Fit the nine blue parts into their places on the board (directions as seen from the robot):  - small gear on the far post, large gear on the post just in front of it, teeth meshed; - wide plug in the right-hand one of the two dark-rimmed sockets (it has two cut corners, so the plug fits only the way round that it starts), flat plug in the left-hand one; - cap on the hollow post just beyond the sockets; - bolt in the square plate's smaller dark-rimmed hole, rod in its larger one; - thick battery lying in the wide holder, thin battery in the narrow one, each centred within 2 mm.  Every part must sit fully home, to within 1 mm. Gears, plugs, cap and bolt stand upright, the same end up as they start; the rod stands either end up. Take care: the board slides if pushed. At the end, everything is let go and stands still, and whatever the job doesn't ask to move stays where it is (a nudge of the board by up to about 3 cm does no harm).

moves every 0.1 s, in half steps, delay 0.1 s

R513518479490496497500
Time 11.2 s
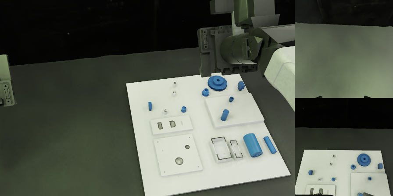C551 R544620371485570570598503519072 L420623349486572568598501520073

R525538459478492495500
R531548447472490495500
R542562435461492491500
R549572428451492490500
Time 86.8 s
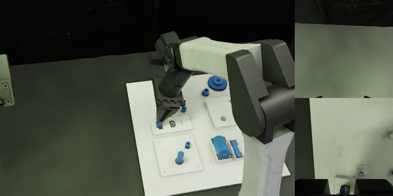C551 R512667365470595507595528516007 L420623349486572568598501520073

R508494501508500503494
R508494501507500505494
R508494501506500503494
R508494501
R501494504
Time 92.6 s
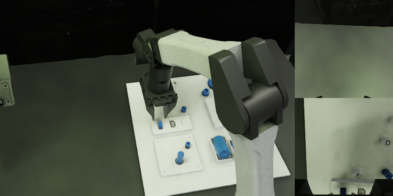C551 R513665368495599512597502525032 L420623349486572568598501520073

R560452556521484507500
R556462549519488508500
R547472540517488508500
R539480529515490508500
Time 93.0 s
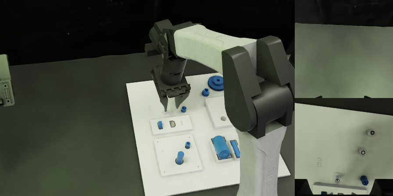C551 R522663375494598517596501527032 L420623349486572568598501520073

R528482518511490507500
R523482511509492507500
R519480508509494507500
R517482506507496507500
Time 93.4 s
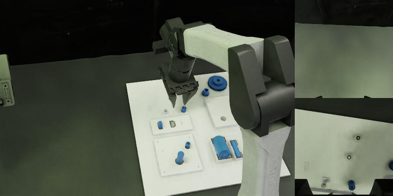C551 R527664378494598520596499529032 L420623349486572568598501520073

R518482504507498507500
R515480506507498507500
R515482506505498507500
R514480504505498507500
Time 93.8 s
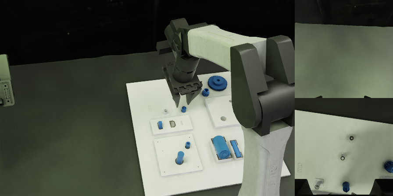C551 R530665379495598520596499528032 L420623349486572568598501520073

R508480503505498507500
R504480500505496509500
R500480500505496509500
R500480500505496509500
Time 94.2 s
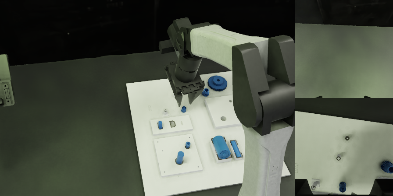C551 R531665380495598520596499528032 L420623349486572568598501520073

R500480500505496509500
R500480498505496509500
R500480498505498507500
R498484500505498505500
